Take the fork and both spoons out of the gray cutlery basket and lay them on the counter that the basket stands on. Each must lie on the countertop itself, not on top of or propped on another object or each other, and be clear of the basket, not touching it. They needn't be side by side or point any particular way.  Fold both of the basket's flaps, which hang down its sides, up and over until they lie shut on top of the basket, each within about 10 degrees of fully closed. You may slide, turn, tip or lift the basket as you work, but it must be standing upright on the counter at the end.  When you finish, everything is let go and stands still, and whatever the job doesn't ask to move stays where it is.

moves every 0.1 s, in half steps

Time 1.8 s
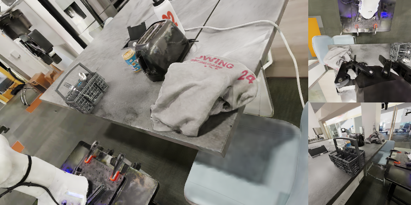C537 R390538383500600496420502560088e308475298

R481514520499512507500
R463526539497522514500
R454530545498524517500
R447536552495530520500
R443538556495534523500
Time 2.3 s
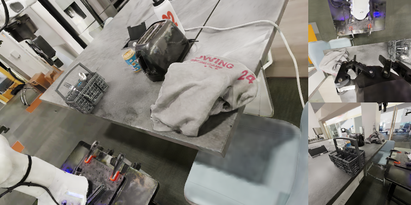C537 R383542389492600496428497570088e310473302

R449532551496530521500
R446532554496532521500
R445534558496534521500
R452528553496532518500
R450530558496534518462
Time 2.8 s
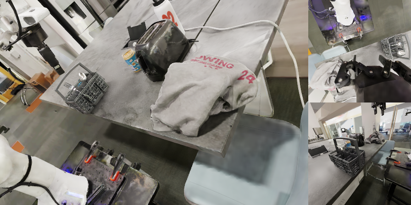C537 R373549398478597496444490582087e314471308

R448534563496536521462
R455530556498532520464
R452534559498532520475
R448536563498536520484
R452532556498532517494
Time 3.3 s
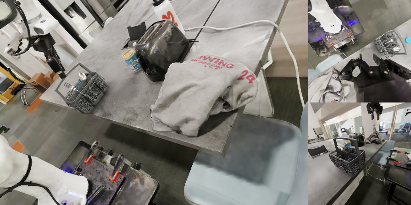C537 R364555409465594500462486591050e318469313

R449536556498534520500
R445540558496536521500
R452536551496532518500
R449540553496534518500
R445540558496536521500
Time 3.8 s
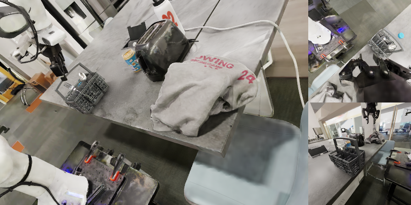C537 R354561419454589506482484597050e321468319

R450536552496534518500
R447538552498534520500
R445540558496536521500
R450536549496532518500
R447538552495534520500
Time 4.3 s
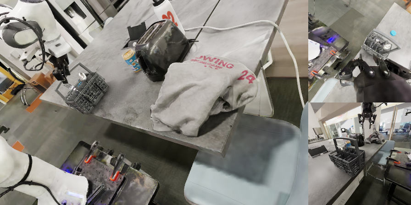C537 R345568429445582514503485599050e324467324

R446540556495536520500
R452534551496534518500
R449538551495534520500
R446540554496536521500
R452534548496534518500
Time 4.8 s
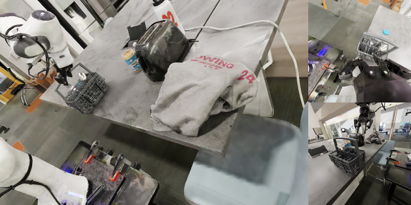C537 R335574439439575524524488596050e327467329

R450538549495534520500
R453536549493534519500
R456534546493532519500
R470526532496524513500
R475522526496520510500
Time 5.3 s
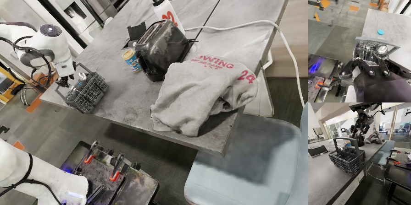C537 R327580448436569533540494591050e330468335

R478516523496520510500
R478514523496520510500
R479514519497518509500
R482514516496514507500
R485512513497514506500
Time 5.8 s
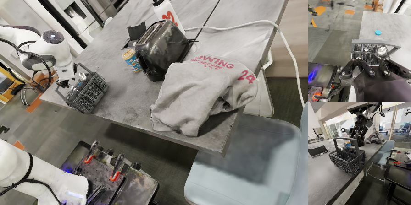C537 R323583452435566538548497588050e331468338

R486510512497512506500
R488510513497512506500
R486510512497512506500
R492508509497510506500
R494504506497508503500
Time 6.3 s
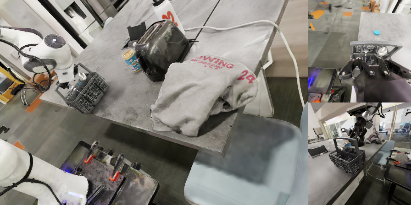C537 R321584454435565540551499586050e331468340

R497502503499506501500
R497498503499506501500
R497498503
hold
hold
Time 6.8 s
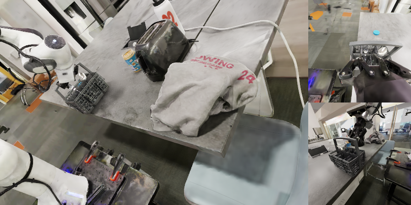C537 R321584455435564541553500585050e331468340

hold
hold
hold
R501500496
R501500496
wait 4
R483514512501500499494
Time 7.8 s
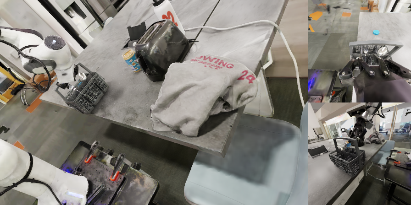C537 R321585455435564541554500584049e331469341

R465530525501502499494
R450544535500500500495
R441556541
R453554541
R467546540
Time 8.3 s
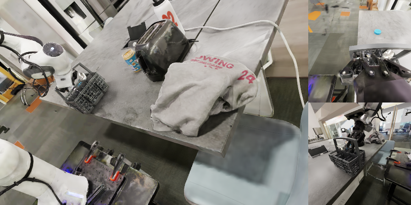C537 R312591458437565541556501583044e331470345

R478536540
R482530536
R487522531
R492516526
R495512523
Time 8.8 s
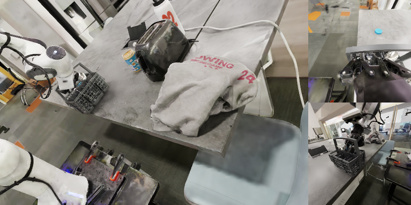C537 R310594460436565541556502583044e333471350

R498508520
R496508518504498498460
R496508518504498498460
R496510516503498500460
R497510511501498501469
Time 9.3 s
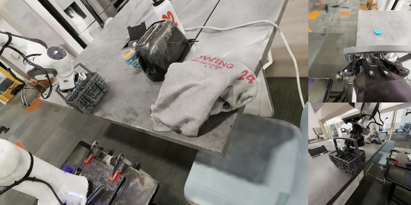C537 R309594462436565542555500583025e333471351

R499510507501498501474
R499510501500500500475
R506506494503500506475
R512500487507500513490
R519496480510500518490
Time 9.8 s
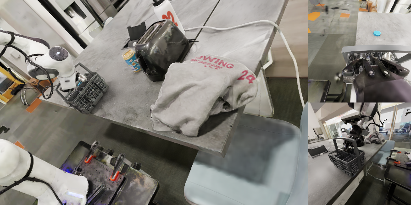C537 R309594464435562544555498583024e334472353

R525492474512498522490
R530488468512498525490
R532486464513498527490
R536476460516500529490
R539466457518500531490
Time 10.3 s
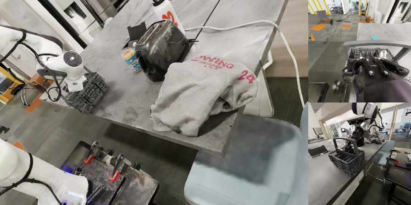C537 R314592462426547549555499584024e338472353

R532446461515500525490
R525426468512500520490
R511390474506500511490
R501356476503498506490
R495330473
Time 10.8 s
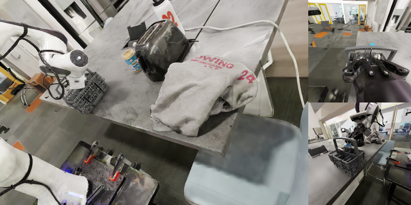C537 R318579461422536552555498583024e338471349

R495362468
R496362463
R498408462
R499444460494500503490
R499472460494498503490
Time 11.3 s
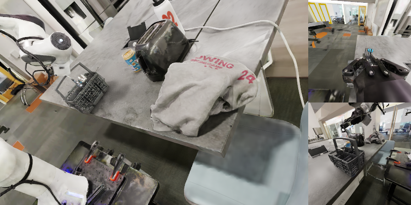C537 R318560462423536553556496583024e331468337

R499488460493498504490
R499492463493498504490
R498490465493498504490
R498490470494498503490
R498488479
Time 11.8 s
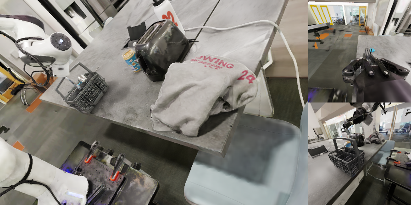C537 R318560458422535551555500584024e330468335

R498490487
R500494494
hold
R500504503
R502504504
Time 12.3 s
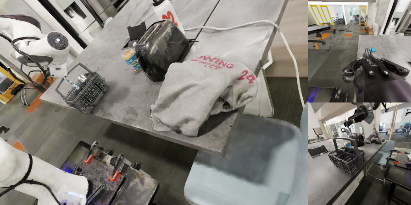C537 R317559456422536551555500584024e328467333

R502504504
R500504506
R500504506
R500504506
R500504506
R500504506
R500502506
R500500506
R500498506
R500498506
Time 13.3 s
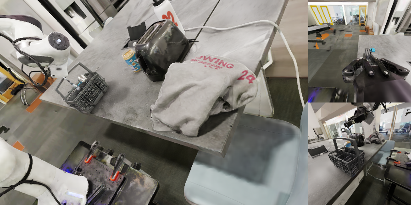C537 R318560457422536551555501584024e329467333

R502498504
hold
hold
hold
hold
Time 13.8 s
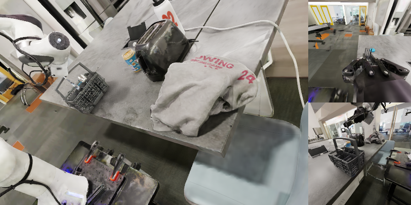C537 R318559457422536551555500584024e329467333

hold
R517494480490502485490
R534488458480504472490
R552486442471506461490
R561482434468510455490
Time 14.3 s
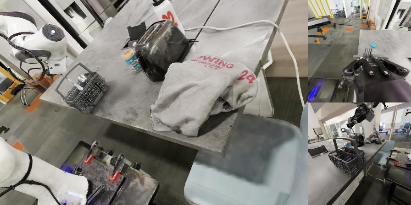C537 R323560452426549546553501585024e327467330

R567500439468512455490
R568524446469512457490
R558538456475512465490
R559556462477512467490
R561566465477512467490
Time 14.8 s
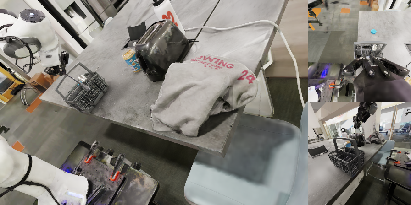C537 R334565445441572538556502583024e321468324

R562566468477510467490
R563568469477510467490
R566570472477510467490
R566570474478510468490
R566570474478508468490
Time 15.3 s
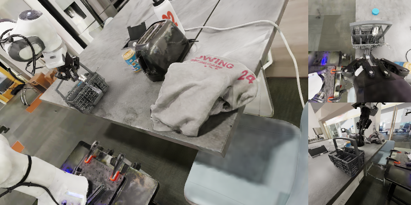C537 R346577439458587527558502581024e322468327

R567572476478508468490
R566568477478508468490
R565570479478508468490
R567570479478508468490
R563568480481508468490
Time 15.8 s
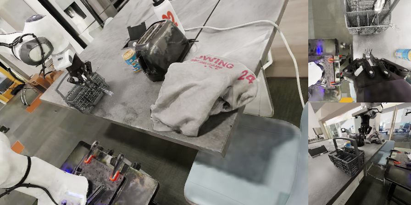C537 R359590433476596514560503580024e326468333

R565568482481508468490
R566568480481508468490
R562566482481508468490
R560568483482506469490
R558572486484506471490
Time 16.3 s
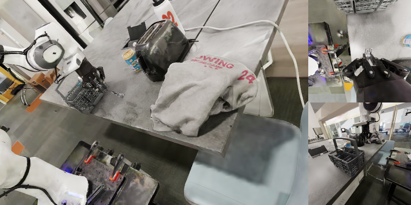C537 R372603428496600499563503578024e333469341

R554572490487506473490
R541576498493504482490
R527574504498504487490
R519568509501504493490
R513552512504502496490
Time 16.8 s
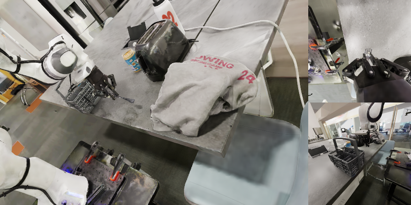C537 R379617424506599492564502577024e343472348

R509542514
R507534515506502497490
R506528514506502497490
R503524514506502497490
R502518516506502497490
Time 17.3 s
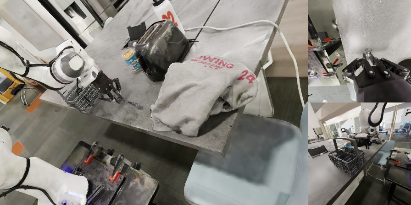C537 R380623423506599491564503576024e349474352

R499516516506502497490
R499514516506502497490
R499516516
R496516516
R496512516
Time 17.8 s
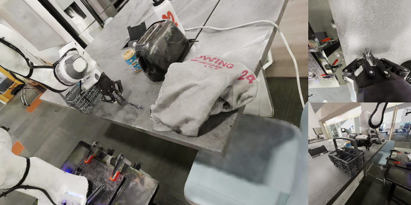C537 R381627423506599491565502576024e352475354

R496506516
R496502516
R498498517506500497490
R496498516506500497521
R496498516506500497521
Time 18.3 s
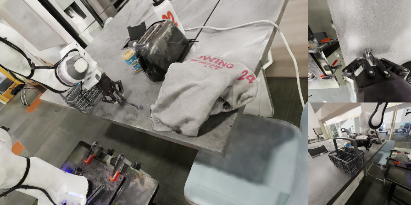C537 R380627424507599492565502576027e352476355

R497498511504500498521
R497498506503500500514
R499500501501500499505
hold
hold
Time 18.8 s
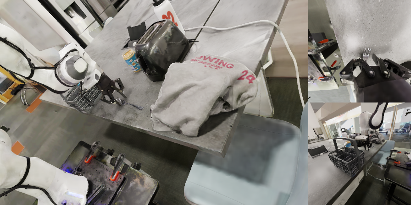C537 R380627426508600494565500576045e352476355

hold
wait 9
R503458500
R503418500
R489382512504500507500
R475358518506498511500
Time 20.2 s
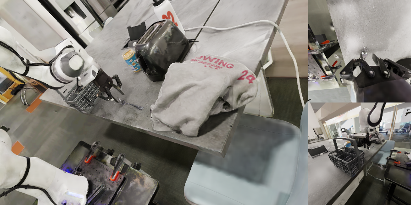C537 R380620428506600496566499575045e347474351

R454372531510496518500
R440398540515494525500
R433426544518492528500
R429444551519492532512
R425452558519492535512
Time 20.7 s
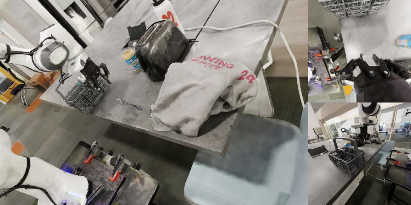C537 R371604436492599508567499575051e336469344

R424454560519492535510
R421452565519492535500
R418450568521492536500
R418450568522492535500
R417450570523492536500
